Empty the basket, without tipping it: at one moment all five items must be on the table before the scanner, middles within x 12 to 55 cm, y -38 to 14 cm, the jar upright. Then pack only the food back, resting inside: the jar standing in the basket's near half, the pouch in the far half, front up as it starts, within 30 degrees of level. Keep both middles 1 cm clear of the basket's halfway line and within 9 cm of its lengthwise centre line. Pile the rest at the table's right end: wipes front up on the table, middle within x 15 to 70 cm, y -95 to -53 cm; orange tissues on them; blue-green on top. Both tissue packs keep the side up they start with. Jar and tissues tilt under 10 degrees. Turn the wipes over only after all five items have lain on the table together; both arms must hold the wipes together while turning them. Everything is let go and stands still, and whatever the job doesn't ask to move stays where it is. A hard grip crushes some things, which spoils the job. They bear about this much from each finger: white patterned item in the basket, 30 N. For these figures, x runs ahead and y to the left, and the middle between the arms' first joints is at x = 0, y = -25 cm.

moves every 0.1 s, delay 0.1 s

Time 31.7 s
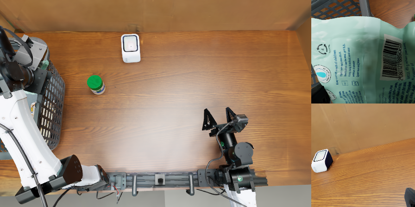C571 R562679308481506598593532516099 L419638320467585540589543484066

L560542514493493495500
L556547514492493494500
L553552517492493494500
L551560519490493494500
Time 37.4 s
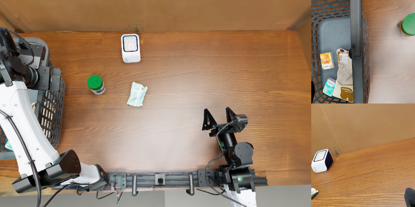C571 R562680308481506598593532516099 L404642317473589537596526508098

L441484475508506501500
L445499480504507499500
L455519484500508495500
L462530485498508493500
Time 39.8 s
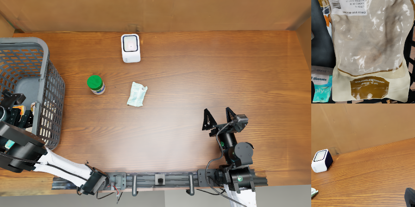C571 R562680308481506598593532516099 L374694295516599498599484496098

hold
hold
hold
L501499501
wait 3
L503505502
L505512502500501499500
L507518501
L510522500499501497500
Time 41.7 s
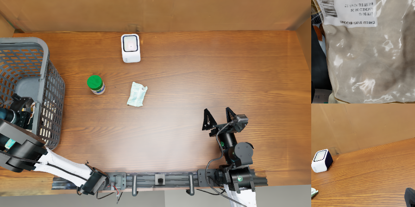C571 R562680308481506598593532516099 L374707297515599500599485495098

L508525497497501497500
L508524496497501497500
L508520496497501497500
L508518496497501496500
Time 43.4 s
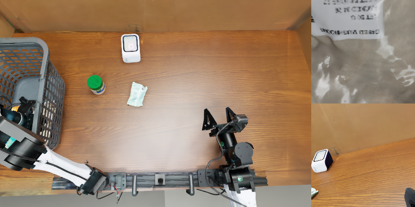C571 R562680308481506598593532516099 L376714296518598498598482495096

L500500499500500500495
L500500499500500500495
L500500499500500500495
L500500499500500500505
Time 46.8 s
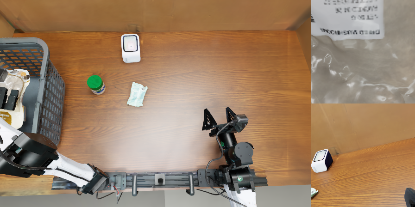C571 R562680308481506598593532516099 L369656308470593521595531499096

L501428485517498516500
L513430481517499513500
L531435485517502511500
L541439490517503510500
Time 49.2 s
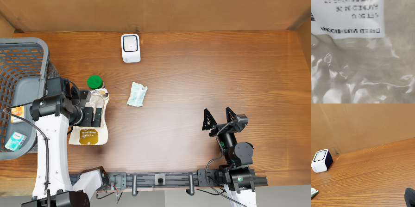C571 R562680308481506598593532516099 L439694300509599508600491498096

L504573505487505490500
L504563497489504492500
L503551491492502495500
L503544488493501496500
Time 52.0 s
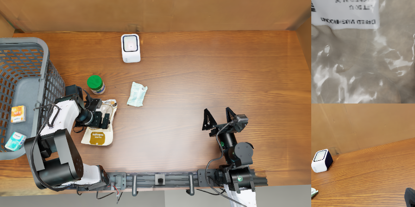C571 R562680308481506598593532516099 L440714299518598492598482497098

L485425536509496504500
L488415534514490508495
L490410529518484511495
L491405522521478514491
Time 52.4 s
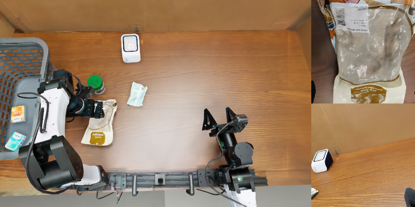C571 R562680308481506598593532516099 L437693307515599501599485502094

L490404518521474515494
L488406513521471515493
L484409510522469515495
L478418505521468515500
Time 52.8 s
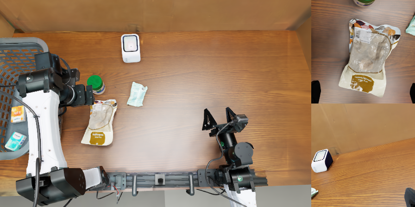C571 R562680308481506598593532516099 L434662313497597524596497527084

L474425501520468514500
L468440498517469512500
L465451498515471510500
L453463496512470509500
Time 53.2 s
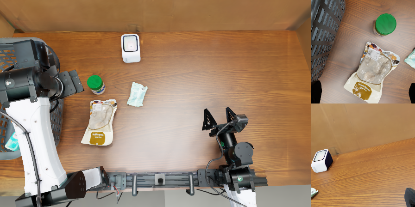C571 R562680308481506598593532516099 L425646314479591536586499552084

L439469495510466508500
L426481495506463506500
L419488495504462505500
L422502495501463504500
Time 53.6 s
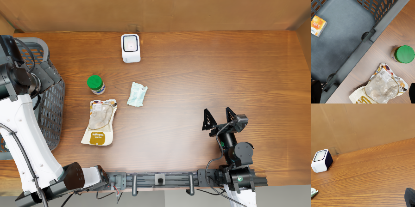C571 R562680308481506598593532516099 L402643314463588529561499579084

L429512494499464503500
L433524495498464503500
L432531496498463503500
L434538495496464503500
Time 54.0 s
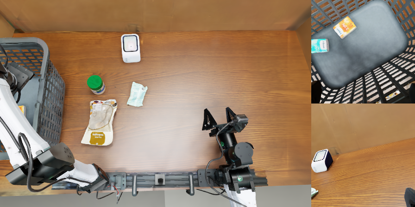C571 R562680308481506598593532516099 L380656314459591509530504595084

L435542495495465502500
L452544498496467505500
L467545501496470508500
L488549502495473510500
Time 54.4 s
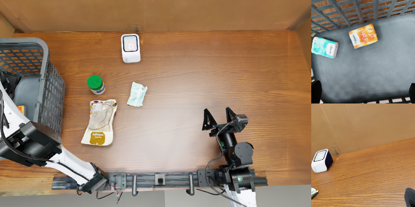C571 R562680308481506598593532516099 L365674314459591491500510599084

L499559501493476510500
L498557499493482509500
L492549496495487509500
L490525494496491508500
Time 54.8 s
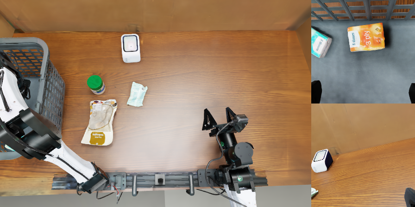C571 R562680308481506598593532516099 L365694316457588480484514598084

L494507494496494506500
L495497496497496505500
L496496496498497505500
L496496497498498505500
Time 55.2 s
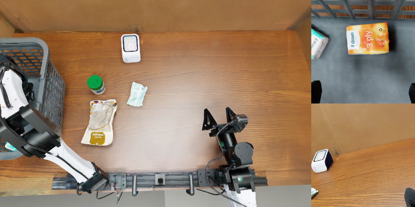C571 R562680308481506598593532516099 L364695315456587478482515597084

L497496497498498504500
L498497498498498503500
L499498499
hold
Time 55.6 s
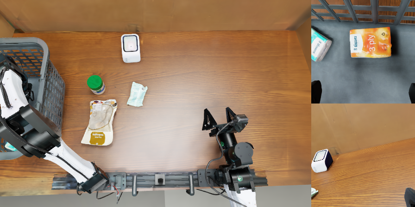C571 R562680308481506598593532516099 L363695314454585476479516596084

hold
hold
hold
L499499502
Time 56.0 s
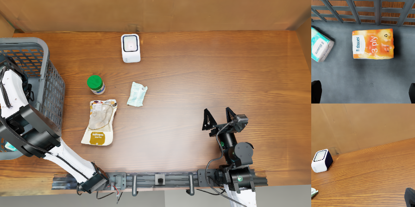C571 R562680308481506598593532516099 L363695314454585475479517596084

L499498502
L499498502
L499497502
L499498502
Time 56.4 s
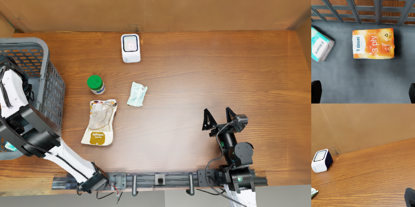C571 R562680308481506598593532516099 L363695314454585475479517596084

L500498501
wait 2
L498507500503501502500
L495514500505502504500
L499522495506503504500
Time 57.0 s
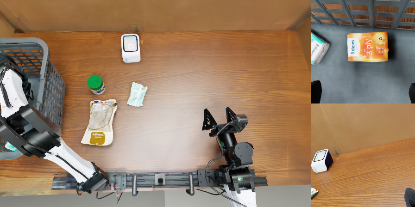C571 R562680308481506598593532516099 L361697317450584480478511597084

L502520490506505504500
L499512488505504503500
L496509486503503502500
L494511487
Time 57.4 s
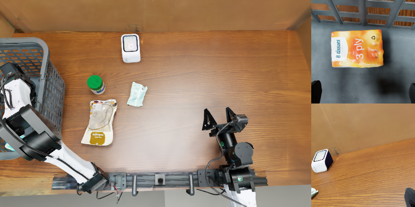C571 R562680308481506598593532516099 L359705316445583487481503598084

L494513488
L493514489
L493518489498501498500
L494524488497501496500
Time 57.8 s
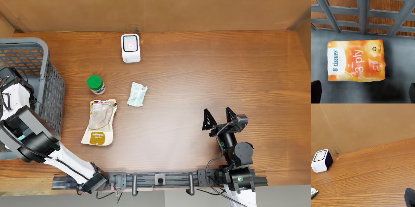C571 R562680308481506598593532516099 L355707315443581489481500598084

L494529489497502496500
L494531489497502496500
L495530488497502496500
L500525489496501495500
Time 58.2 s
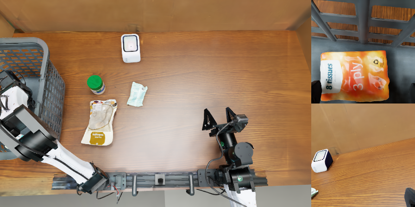C571 R562680308481506598593532516099 L351712315443581489481500598084

L504519489496501495500
L505516491497501495495
L505516491497501496495
L505515491497501496493
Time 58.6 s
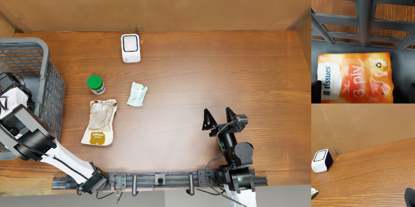C571 R562680308481506598593532516099 L351713314443581489481501598079

L506515491497501496493
L506515492498501496493
L506514493498501496493
L506512494499500496493
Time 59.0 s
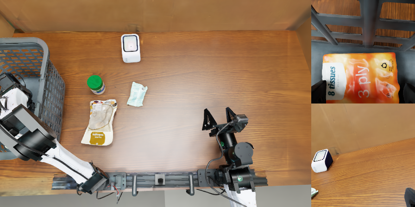C571 R562680308481506598593532516099 L350714313442581487482503598069

L506512495499500496493
L506512497500500496493
L506512497500501496493
L506511498500501496493
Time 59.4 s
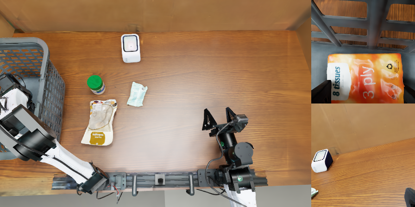C571 R562680308481506598593532516099 L350714312442580486482504598061

L506511498500501495493
L507511498500500495493
L507511498500500495493
L507511498501500495493
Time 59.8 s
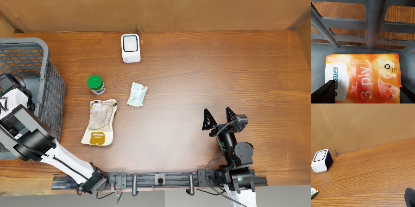C571 R562680308481506598593532516099 L350714313442580487482503598053

L507511498501500496493
L507511498500500495493
L508512497500500495493
L507512497500500495493
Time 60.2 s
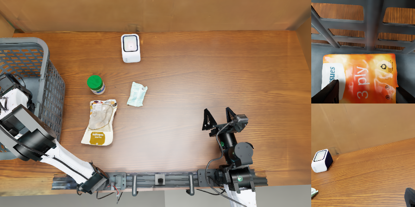C571 R562680308481506598593532516099 L350714313442580487482503598047

L507512497500500495493
L508512497500500495493
L508512497500500495493
L508512497500500495493
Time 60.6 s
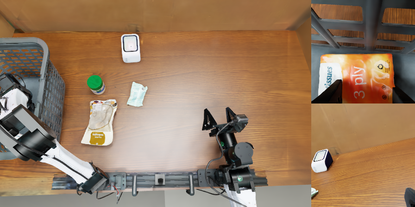C571 R562680308481506598593532516099 L350714313442580487483503598041

L508512497500500495493
L508512497500499495493
L508512497500499495493
L508512497501499495493
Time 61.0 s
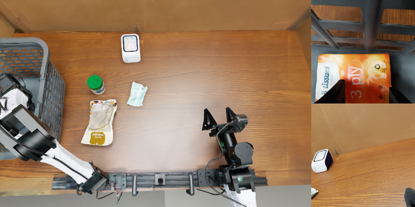C571 R562680308481506598593532516099 L350713313441580487483503598036

L507512497501499495493
L508512497501499495493
L508513497500499495493
L508513497500499495493
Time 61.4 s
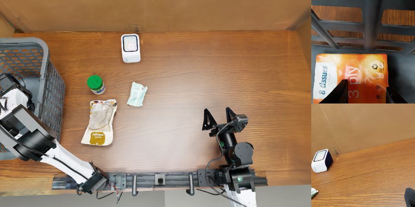C571 R562680308481506598593532516099 L350713313441580487483503598031

L508513497501499495493
L507512497500499495493
L507511497500499495495
L506510498500499496495
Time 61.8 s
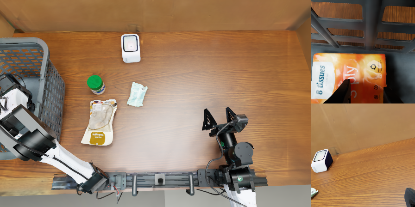C571 R562680308481506598593532516099 L350714313442580487483503598028

L506510498500500496506
L506510498500500496500
L506510498500500496500
L506510498500500496500
L506510498500500496500
L506510498500500496500
L506510498500500496500
L509507498500500496514
L511503499500500496505
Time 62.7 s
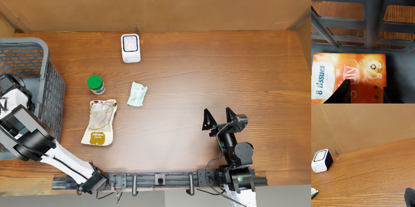C571 R562680308481506598593532516099 L350714313442581488483503598033

L515494500500500497500
L517485503
L523471505501500499523
L525459506502501501523
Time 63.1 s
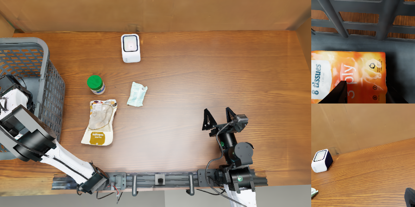C571 R562680308481506598593532516099 L357715309451585482482510598050

L524448508505501505540
L518437507507500509532
L507442507508499511516
L499454509507499511500
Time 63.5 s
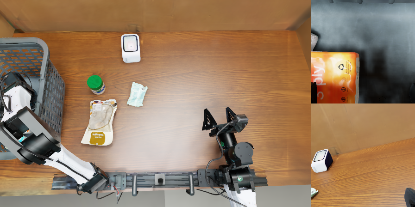C571 R562680308481506598593532516099 L365707309453587484482509598087

L496466507505500509500
L496470507504500509500
L495470508504501509500
L495470507504501509500
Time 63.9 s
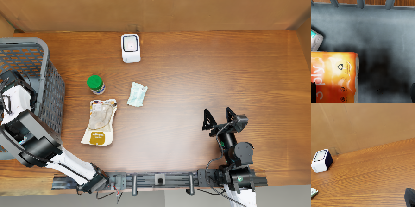C571 R562680308481506598593532516099 L365706310452586485482508598087

L495472506503500508500
L494478504502500507500
L494486503501500505500
L495492503501500503500
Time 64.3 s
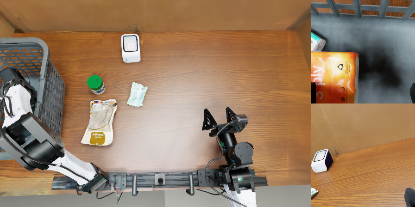C571 R562680308481506598593532516099 L365701310448584486482506598087

L496493504
L497494504
L498495504
L499498502
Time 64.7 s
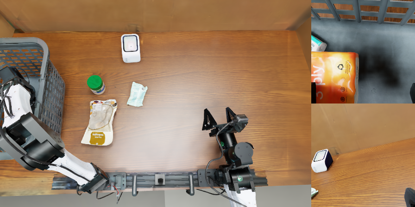C571 R562680308481506598593532516099 L364700310446583486482505598087

hold
hold
hold
L500500500500500500495
L500500500500500500495
